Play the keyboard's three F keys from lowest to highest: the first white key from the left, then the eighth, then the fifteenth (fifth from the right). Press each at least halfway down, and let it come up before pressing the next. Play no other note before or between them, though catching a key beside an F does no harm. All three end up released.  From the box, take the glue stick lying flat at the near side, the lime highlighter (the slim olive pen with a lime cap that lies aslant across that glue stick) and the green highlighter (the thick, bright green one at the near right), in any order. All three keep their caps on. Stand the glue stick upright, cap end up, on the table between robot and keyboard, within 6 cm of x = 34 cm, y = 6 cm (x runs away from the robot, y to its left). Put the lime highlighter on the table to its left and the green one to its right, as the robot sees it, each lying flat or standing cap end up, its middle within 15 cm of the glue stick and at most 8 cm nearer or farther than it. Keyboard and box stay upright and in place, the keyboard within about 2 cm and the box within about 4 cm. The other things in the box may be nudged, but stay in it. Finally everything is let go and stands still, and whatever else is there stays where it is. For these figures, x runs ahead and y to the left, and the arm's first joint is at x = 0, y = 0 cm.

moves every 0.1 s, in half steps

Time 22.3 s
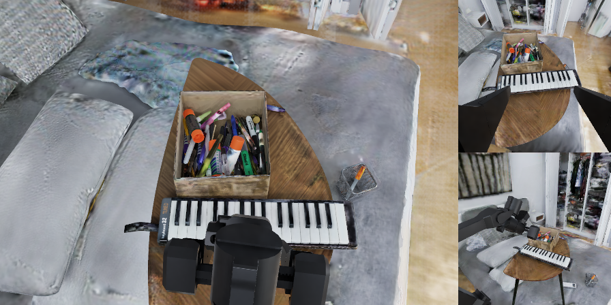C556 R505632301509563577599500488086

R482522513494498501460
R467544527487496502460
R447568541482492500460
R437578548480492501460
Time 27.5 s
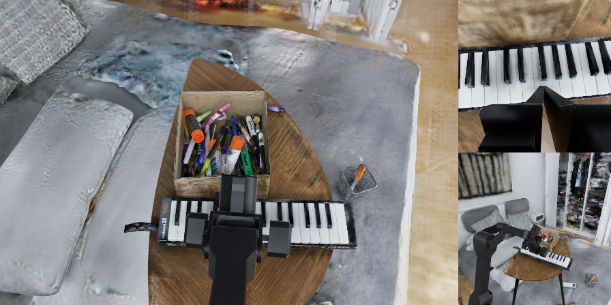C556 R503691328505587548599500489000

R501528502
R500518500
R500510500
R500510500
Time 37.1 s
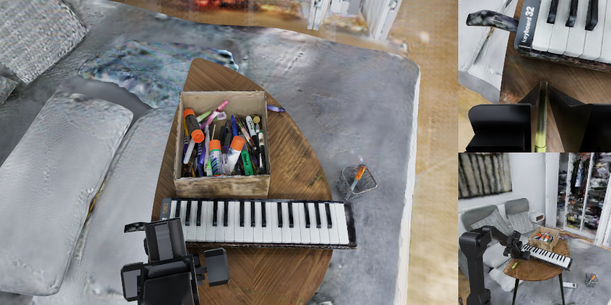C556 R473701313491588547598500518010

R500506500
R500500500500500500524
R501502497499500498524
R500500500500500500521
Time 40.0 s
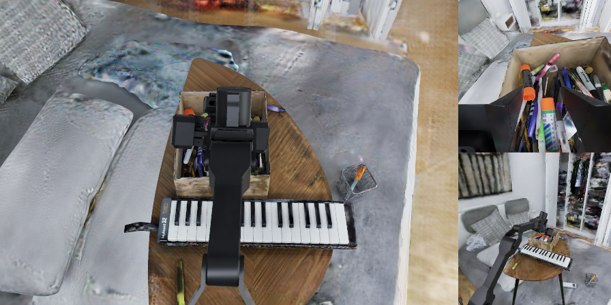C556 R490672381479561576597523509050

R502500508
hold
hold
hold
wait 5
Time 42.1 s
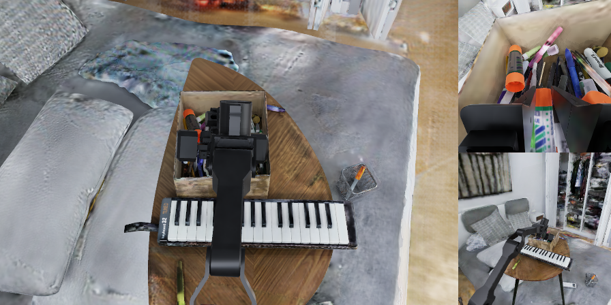C556 R490686381478567570597522510017

R499504498498500501483
R500502500500500500484
R500502500500500500484
hold
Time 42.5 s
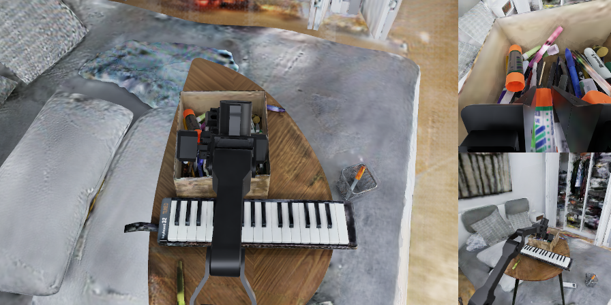C556 R490686381478567570597522510016

hold
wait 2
R500492500
R499484498
R499468498503500501490
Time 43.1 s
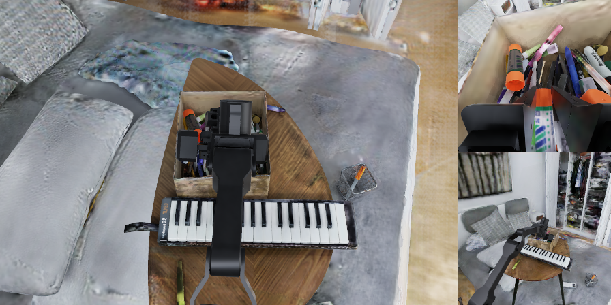C556 R490686380478568570597522510016

R500456500507500501490
R500434500511500504490
R501426497512500503490
R500414496515500504490
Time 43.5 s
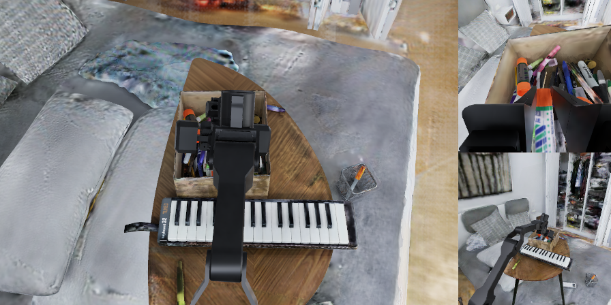C556 R490675380477563574597522511015

R499410494515500504490
R499418494514500506490
R500424496515500504490
R501456497508500503490
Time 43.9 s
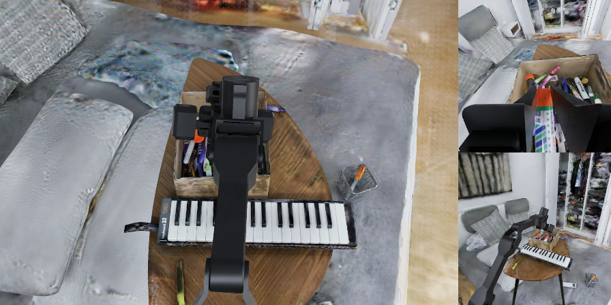C556 R491660380476556579596524512015

R500482500
R500492500
R497494499
R500494500
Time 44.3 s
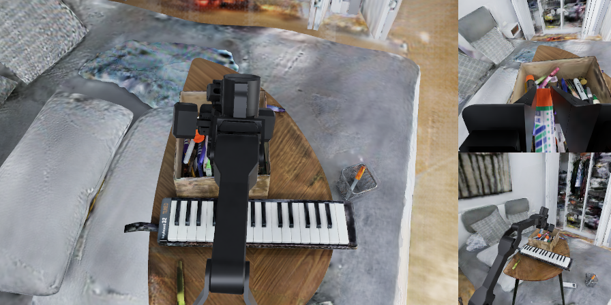C556 R491660380476556579596524512015

R500492500
R498492501
R500496500
hold
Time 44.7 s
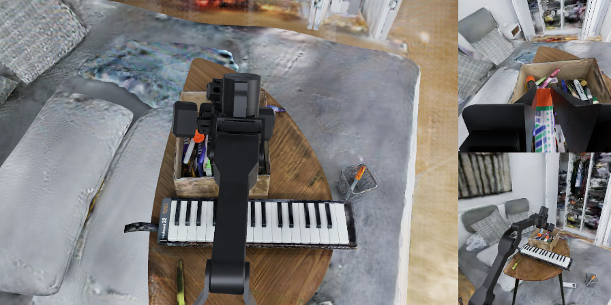C556 R491659380475555580596524513015

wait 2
R496500469495502494490
R498500436488506488490
R496510400481508485490
R495512380479508484490
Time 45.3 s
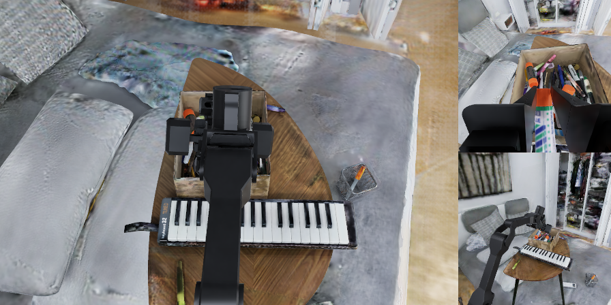C556 R490659368481562576598519508015

R494526368480508485490
R494532368482508486490
R493552370484508485490
R493562375485508487490
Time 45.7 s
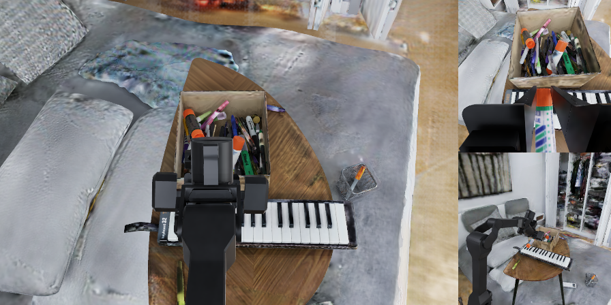C556 R489664341492573568600509502015

R495572380486506489490
R495574385486506489490
R496584409489504492490
R497590430492504493490
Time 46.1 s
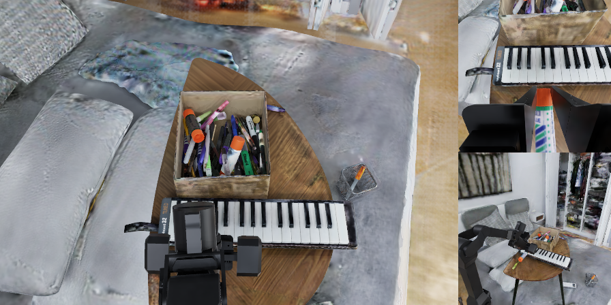C556 R488681317501579561600501498015

R499592461
R498588481
R501564493
R498542496
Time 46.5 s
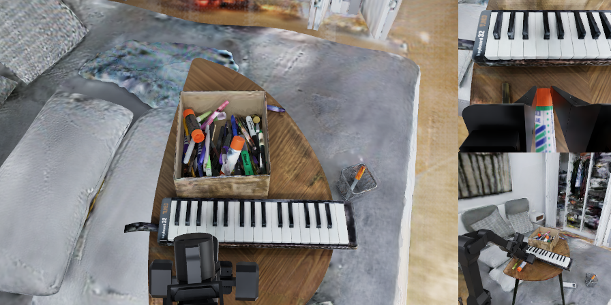C556 R488695312502580560600499497015

R500520500
R500508500
R500500500500500500519
R501502497500500500519
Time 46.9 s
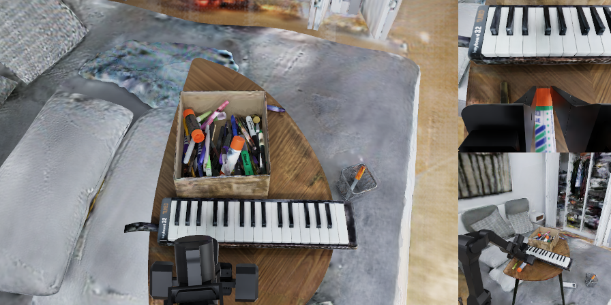C556 R488697313502580560600499497026

R499502498500500500517
hold
hold
hold
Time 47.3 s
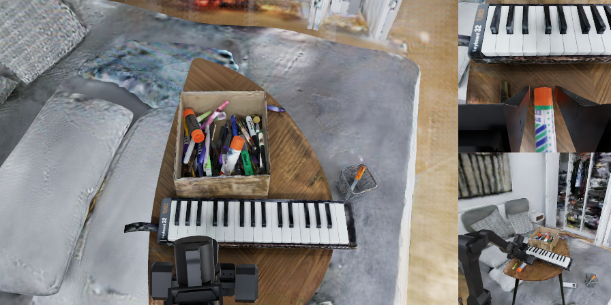C556 R488697312502580560600499497034

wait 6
R502474499
R501448497
R503420512
R509406524504500498500
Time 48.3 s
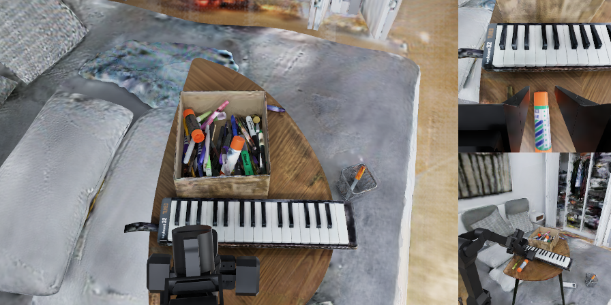C556 R488689313502580560600499497034

R519410558505498496516
R526422581505498491516
R533440602506498490507
R536452611506496490500
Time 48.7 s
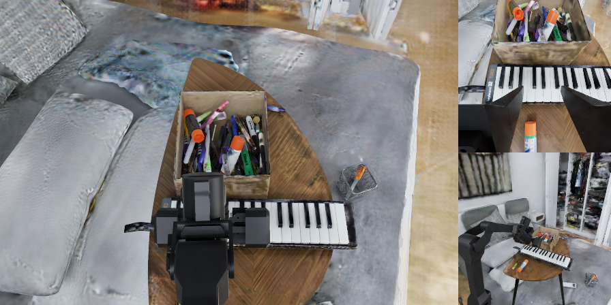C556 R494672331505577563600494498050

R539464617508496489500
R538472615507496488500
R536484611507496488500
R535490610507496488500
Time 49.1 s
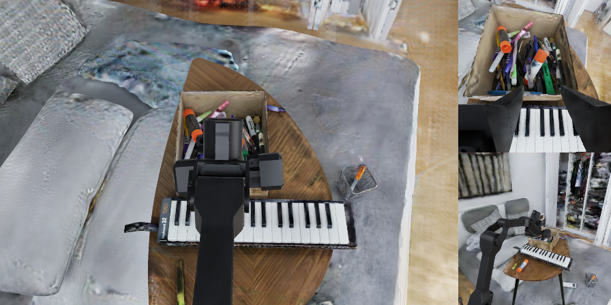C556 R500668352508574567599488501050

R532502598506498490500
R529510588504498494500
R521514567
R516514552501500497500
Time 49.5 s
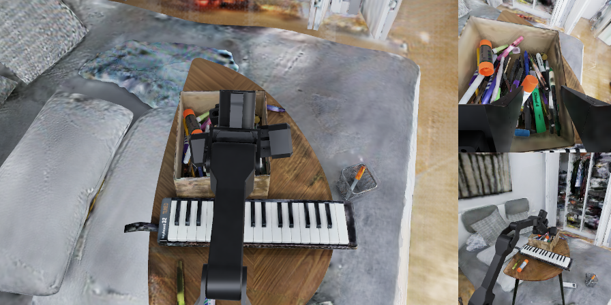C556 R507672371511572569599483502050

R510508526
R502502508
hold
hold
hold
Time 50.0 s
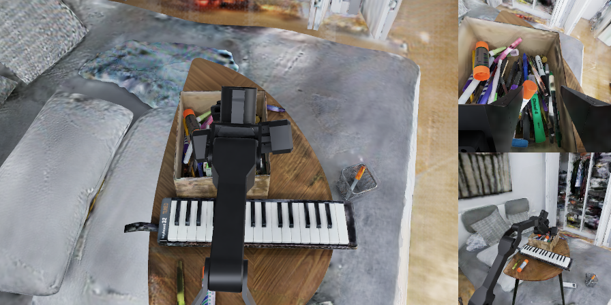C556 R507673373511572569598483502050

R498508501499498503460
R499520503497498504460
R499528503495498504465
R500532504494498505486
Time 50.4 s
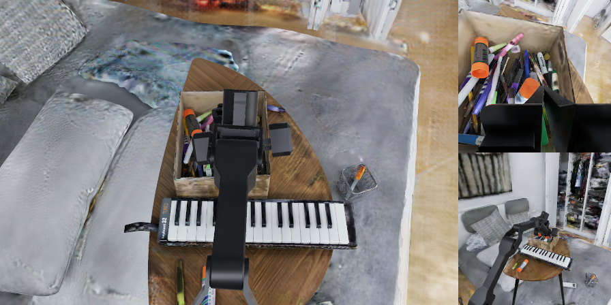C556 R507676373509573567599485503000

R497538504493498503500
R498544501492500502500
R488538499492500502500
R478528500492500502500
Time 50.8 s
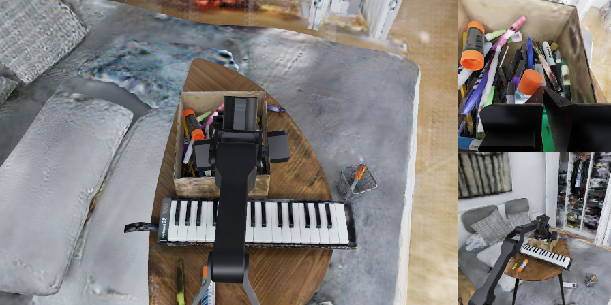C556 R505684373507577563599487505000

R482520500
R488518499496500502500
R499520498
R502518499496500500500
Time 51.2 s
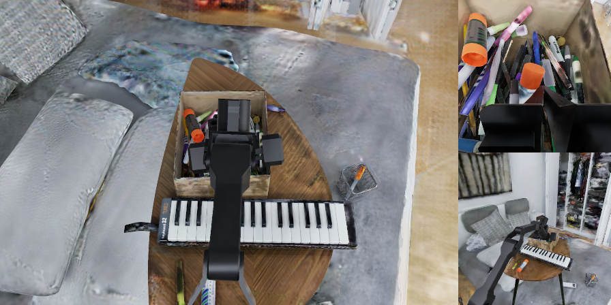C556 R503687373507579562599487505000

R502512499
R500508500
R499508498
R499506498
R502508499
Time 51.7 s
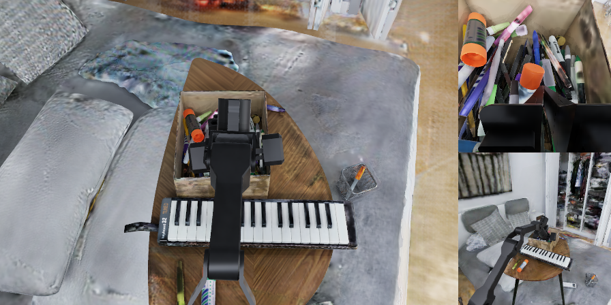C556 R503687373507579561599487505000

R502508499
R499504498
R499506498
R497504512505500496500
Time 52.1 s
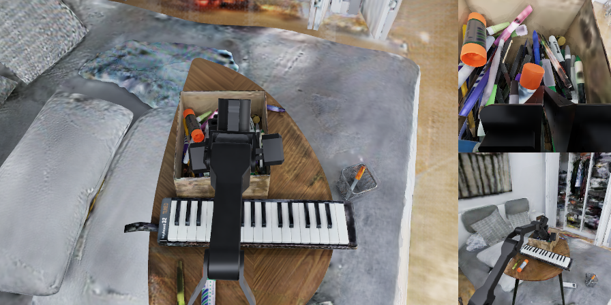C556 R503687373507579561599487505000

R494504525512500492500
R491502533517498490500
R491504533514498489500
R491502531514498489500
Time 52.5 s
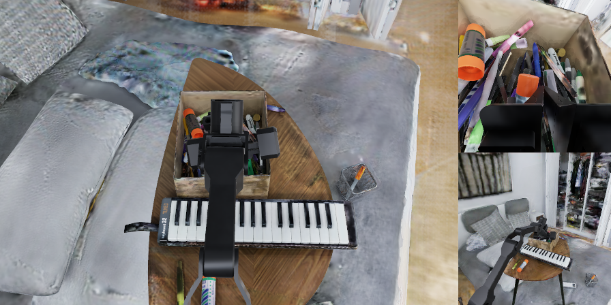C556 R503687380513571569598479504000

R489502532514498489500
R493494519510498493500
R489480505
R505482478492500506530
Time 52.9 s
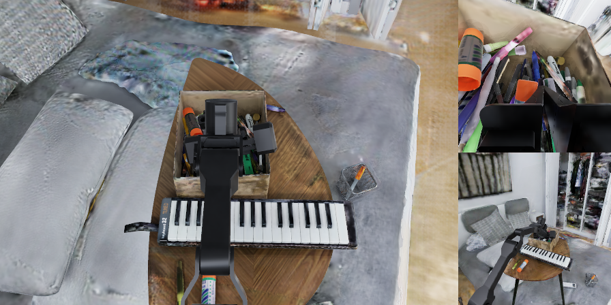C556 R502686382515567572597475504003

R519480462486502511530
R531484449480504514524
R531488449480504514500
R519492471488502508500
